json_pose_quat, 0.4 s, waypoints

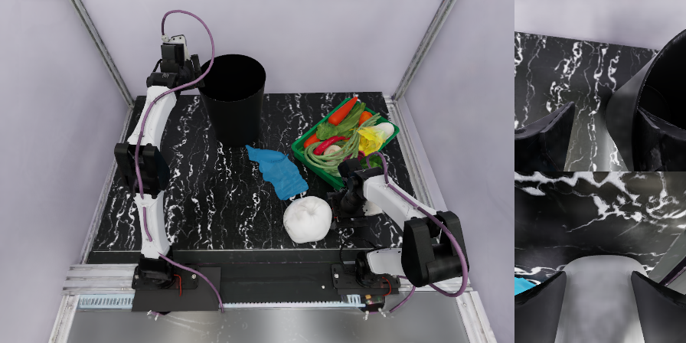R 174 -213 46, -2 8 -100, -99 -11 1, 69. L 601 246 246, 85 0 -52, 8 -99 13, 59. Camera -183 8 936, 52 1 -86, 0 -100 -2
{"right": {"position": [0.174, -0.213, 0.046], "rotation": [0.025, -0.743, 0.668, 0.035], "gripper": 0.069}, "left": {"position": [0.601, 0.246, 0.246], "rotation": [0.037, 0.871, 0.067, 0.486], "gripper": 0.059}}

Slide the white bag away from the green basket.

{"right": {"position": [0.178, -0.238, 0.074], "rotation": [0.024, -0.782, 0.622, 0.019]}, "left": {"position": [0.576, 0.239, 0.281], "rotation": [0.033, 0.863, 0.046, 0.502], "gripper": 0.060}}
